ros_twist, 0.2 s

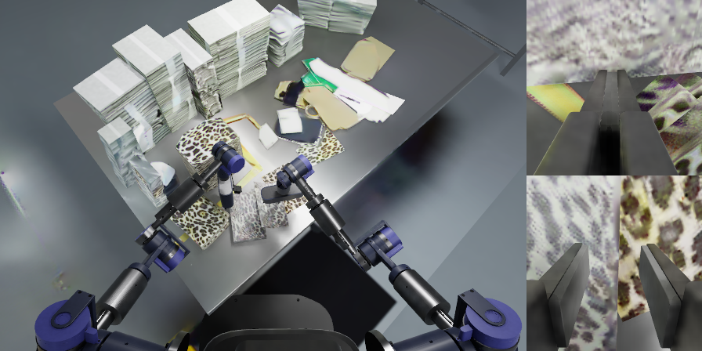R 550 -58 33, 19 -7 -98, 17 -98 10, 28. L 529 158 43, -20 -2 -98, -97 -15 21, 0. Camera 3 47 1310, 46 -2 -89, -1 -100 2

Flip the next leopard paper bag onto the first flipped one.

right_twist: {linear: {x: 0.003, y: 0.004, z: -0.021}, angular: {x: 0.00, y: 0.00, z: 0.00}}
right_gripper: {position: 0.022}
left_twist: {linear: {x: 0.000, y: -0.001, z: 0.002}, angular: {x: 0.00, y: 0.00, z: 0.00}}
left_gripper: {position: 0.000}
